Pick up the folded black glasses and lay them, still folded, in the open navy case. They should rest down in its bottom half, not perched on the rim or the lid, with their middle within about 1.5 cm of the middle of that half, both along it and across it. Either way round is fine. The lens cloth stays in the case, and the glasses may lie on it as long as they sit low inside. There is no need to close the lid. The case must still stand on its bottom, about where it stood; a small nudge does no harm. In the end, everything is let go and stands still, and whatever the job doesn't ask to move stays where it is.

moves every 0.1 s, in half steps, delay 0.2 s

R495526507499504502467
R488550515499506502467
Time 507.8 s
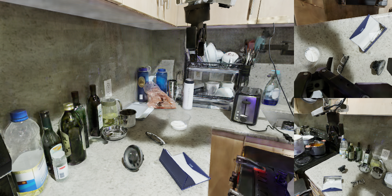C518 R543517397513599510452515414088e640445333

R481576523499510504469
R478590531497512503479
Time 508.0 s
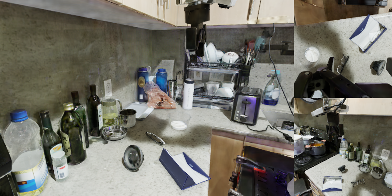C518 R543519397513599510452515414081e639445333

R476594536496514505490
R475592540496516505500
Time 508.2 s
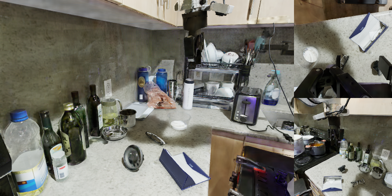C518 R542524399513599509450514414060e638445334

R473590541498516506500
R471588541498516506500
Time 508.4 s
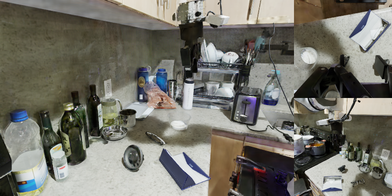C518 R540531401513599508448514416054e634444336

R469586540498514506500
R466584541497514508500
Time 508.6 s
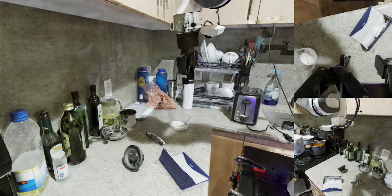C518 R538538404512599507446513417054e631444339

R465584545497516508500
R464582547496516505500
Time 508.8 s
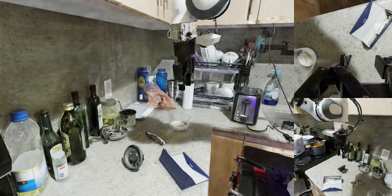C518 R536545407511599507443512418054e627443342

R464582549496516505500
R460580552496516505500
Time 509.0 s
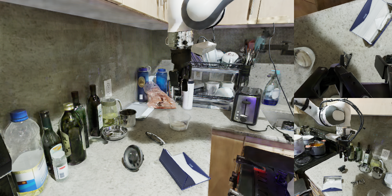C518 R534549409510599506442511420054e624443344

R455576554498516506500
R451574559498516506500
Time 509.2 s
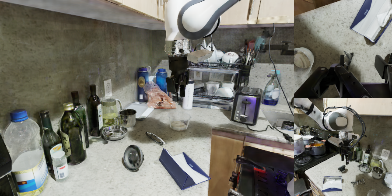C518 R532558413509599505438510422054e618444349

R449572560498516506500
R448574562498514506500
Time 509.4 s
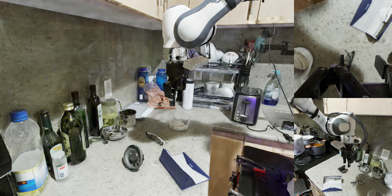C518 R530564416508600504436509424054e613444353

R446574562496514505500
R446574563496516505500
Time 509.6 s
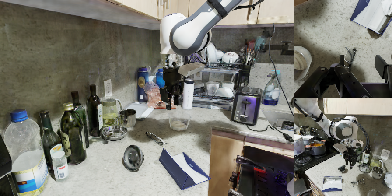C518 R527569420507600504434508425054e608446357

R445574565498516506500
R447574566498516506500
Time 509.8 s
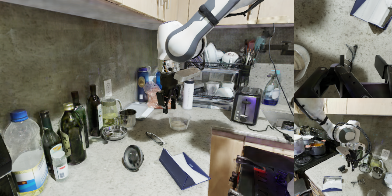C518 R524575423506600503432506427054e603448361

R447574566498516506500
R447576566498514506500
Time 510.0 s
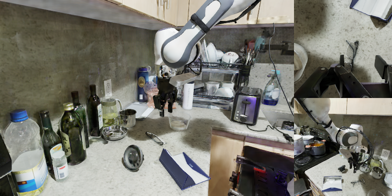C518 R521581427506600502430505429054e598451365

R450572563498514506500
R454566558500514506500
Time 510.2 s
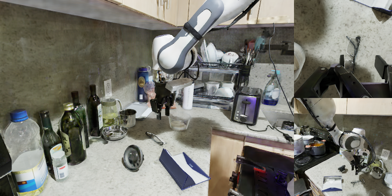C518 R519586431505600501428504431054e593454370

R458554551500512506500
R468534537501510504500
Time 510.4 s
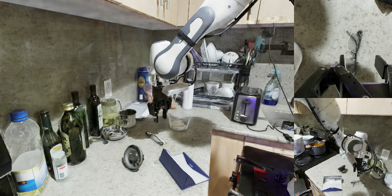C518 R516592434504600501426503433054e589457373

R472526530499508504500
R475520527501508504500
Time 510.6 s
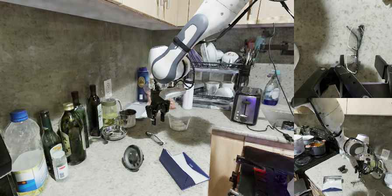C518 R514596437503600500425502434054e586460376

R478520526501508504500
R481520523501508504500
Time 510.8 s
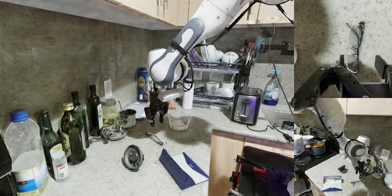C518 R513599439502600500424502435054e584462378

R482518521501508504500
R482516521501508504500
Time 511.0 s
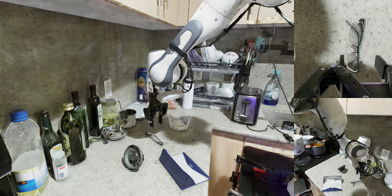C518 R512600440502600500423502436054e583463379

R482516521499508502500
R484514522499508502500
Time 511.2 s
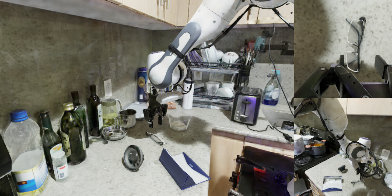C518 R511602440501600500423501437054e582464380

R484512520499508502500
R488506517501506503500
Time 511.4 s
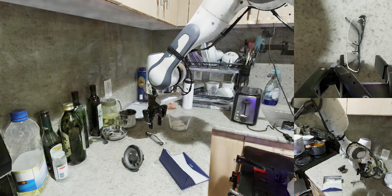C518 R511603441501600500422501437054e582465381

R491502514
R492498512
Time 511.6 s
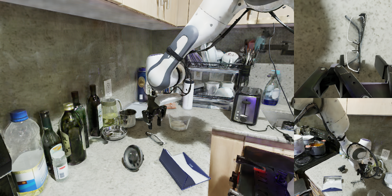C518 R510604441501600500422501438054e581466381

R492498512
R492498512
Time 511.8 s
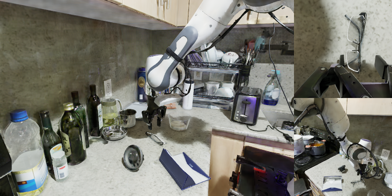C518 R510604442501600500422501438054e581467381

R492498510
R495500507
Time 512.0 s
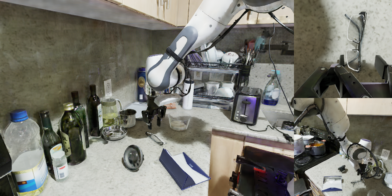C518 R510604442501600500421501438054e581467381

R497500503
hold
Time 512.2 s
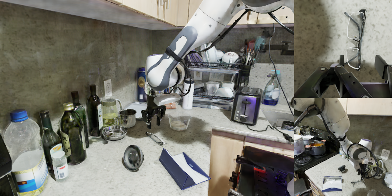C518 R509604443500600501421501439054e580467382

hold
hold
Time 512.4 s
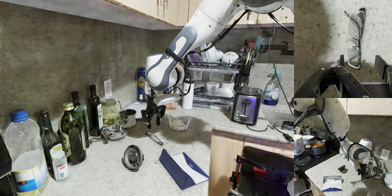C518 R509604443500600501420500439054e580467382

hold
R499506502
R499510504
R498516506
R497520508
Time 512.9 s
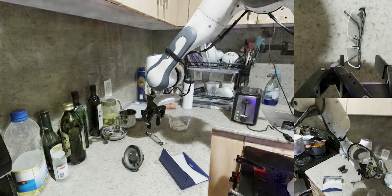C518 R509604443500600501420500440054e580467382

R497520508
R497520509
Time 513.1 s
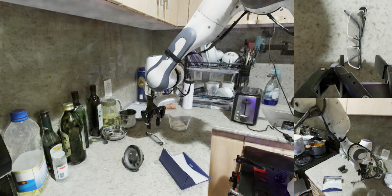C518 R509605443500600501420500440054e580468382

R497514508
R496514505
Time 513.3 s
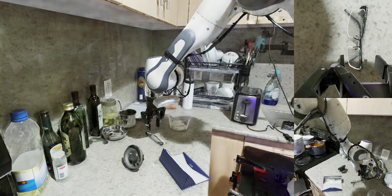C518 R508607444500600501420501440054e579469383

R496514505
R499516504
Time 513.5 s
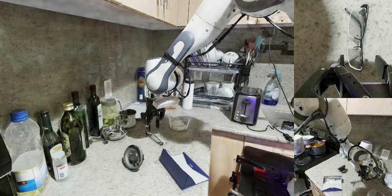C518 R508608444500600501420501440054e578470384

R499518504
R499520504
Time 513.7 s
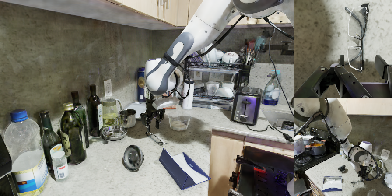C518 R508609445500600501420501440054e578470384

R499520504
R499520504
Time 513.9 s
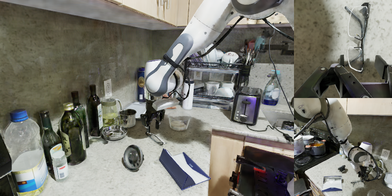C518 R508611445500600501420501440054e577471384

R499520504
R499520504
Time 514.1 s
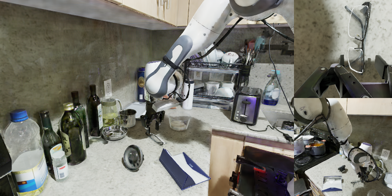C518 R508612445500600501420501440054e577472385

R499520502
R499520502
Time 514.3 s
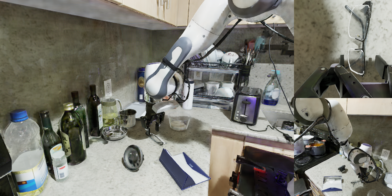C518 R508614445500600501420501440054e576473385

R499520502
R499520502
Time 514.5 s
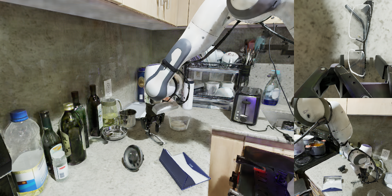C518 R508615445500600501420501440054e576474386

R499518502
R499518502
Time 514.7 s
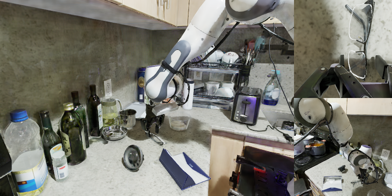C518 R508617445500600501420501440054e575475386

R499514502
R499512502
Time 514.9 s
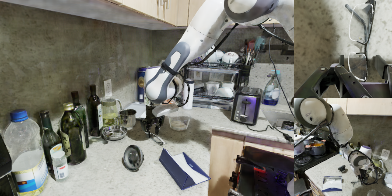C518 R508618445500600501420501440054e575476387

R499510502
R499508502
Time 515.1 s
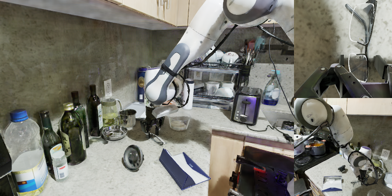C518 R508619445500600501420501440054e574476387

R499508502
R499508502
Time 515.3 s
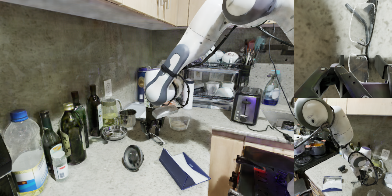C518 R508620445500600501420501440054e574477387

R499508502
R501510503
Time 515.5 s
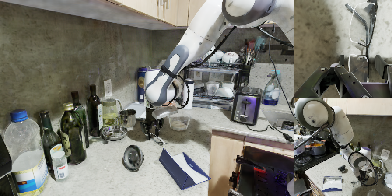C518 R508621445500600501420501440054e574477387

R501512503
R502516501
R502518501
R500500500
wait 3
R500500500500500500460
R500500500500500500460
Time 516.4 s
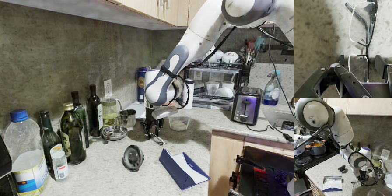C518 R508621445500600501420501440054e574477387

R500500500500500500460
R505504498500500500460
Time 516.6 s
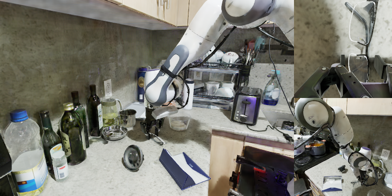C518 R507620445500600501420500440047e574477387

R508506496499500497468
R508506496499500497468
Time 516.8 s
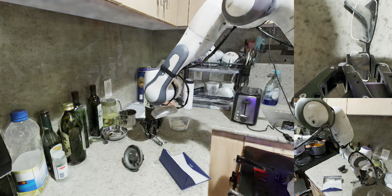C518 R507620446499600501420500440033e574477387

R508506496499500497468
R508506496
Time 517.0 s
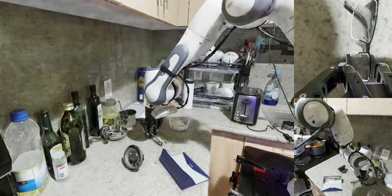C518 R507620446499600501420500440033e574477387

R508506496
R508506496
R508506496
R508502496
R508500496
R508496496
R508492496
R508484496
R508478496
R508462496
R508446496
R509422493
R510402489
R515394482
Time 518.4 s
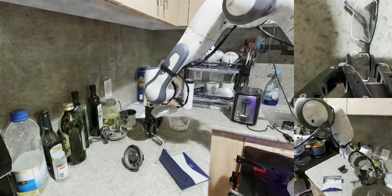C518 R506618446499600501420500440033e574476387

R520394473
R527410461
